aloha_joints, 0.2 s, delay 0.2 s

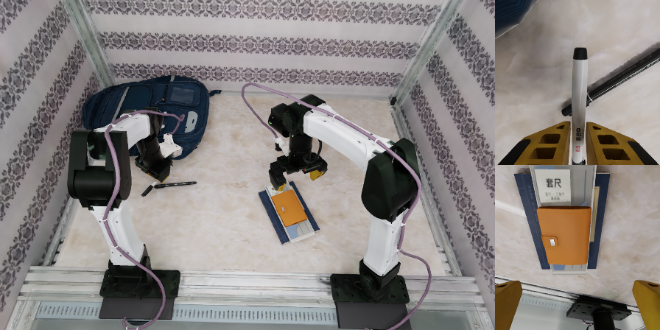R joints 36 110 97 -87 -3 13, 254 -111 138, -18 -8 -98, 38 -93 1, 92. L joints 0 106 71 -58 0 31, 311 305 51, -6 1 -100, -51 -86 3, 9. Camera -190 41 870, 56 -1 -83, 1 -100 3
[-0.005, 1.848, 1.238, -1.021, 0.008, 0.545, 0.10, 0.630, 1.928, 1.687, -1.519, -0.045, 0.228, 0.99]

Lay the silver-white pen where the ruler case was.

[0.230, 1.723, 1.108, -0.932, 0.017, 0.253, 0.00, 0.630, 1.928, 1.687, -1.518, -0.045, 0.228, 1.00]
